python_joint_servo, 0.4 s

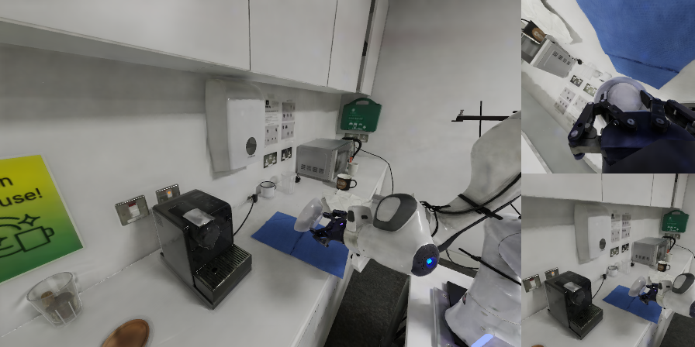R joints 11 -13 23 -152 -93 129 103, 492 138 132, 82 -43 -37, 20 83 -53, 72. Camera 287 705 545, 61 -71 -36, -76 -65 0
arm.servo_j([0.196, -0.235, 0.405, -2.645, -1.628, 2.247, 1.798])
arm.gripper.move(0.072)

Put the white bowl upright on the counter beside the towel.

arm.servo_j([0.291, -0.025, 0.542, -2.489, -1.673, 2.078, 2.327])
arm.gripper.move(0.031)
